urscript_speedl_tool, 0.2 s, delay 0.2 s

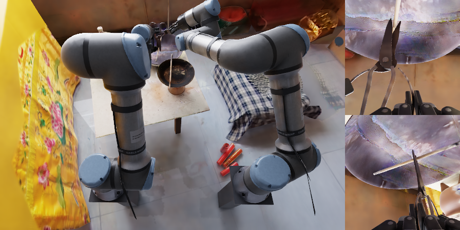R -37 742 965, -70 64 30, -48 -12 -87, 8. L -135 735 954, 1 58 81, -99 11 -7, 8. Camera 918, -1 87 50, 100 1 0

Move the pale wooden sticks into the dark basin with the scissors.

speedl(in_tool([-0.005, -0.002, -0.007, -0.06, -0.12, 0.04]), a=5) # right
rq_move(255) # right
speedl(in_tool([-0.005, 0.005, -0.004, 0.07, -0.01, -0.11]), a=5) # left
rq_move(255) # left
